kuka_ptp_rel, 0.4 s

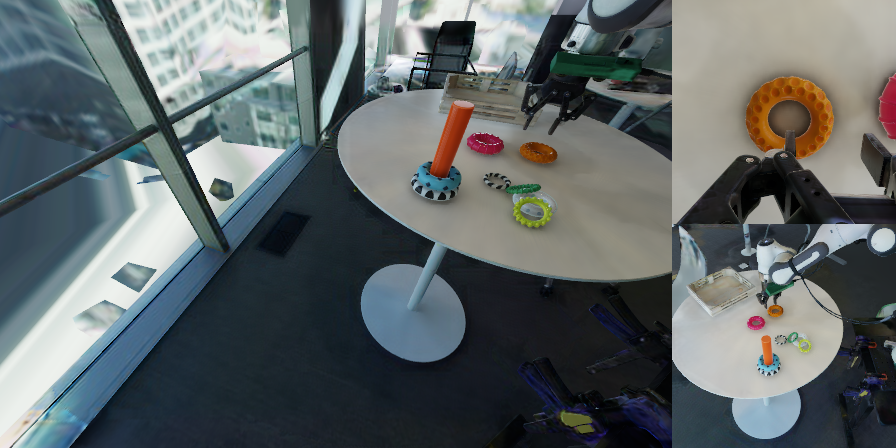R joints -43 43 19 -88 -17 128 41, 625 -331 75, -1 0 -100, 86 51 -1, 54. Camera 356 454 378, 59 -37 -72, -52 -85 1

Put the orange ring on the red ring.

PTP_REL {A1 1.10, A2 3.15, A3 -1.62, A4 0.20, A5 -0.21, A6 3.18, A7 0.09}
GRIP(53.8)
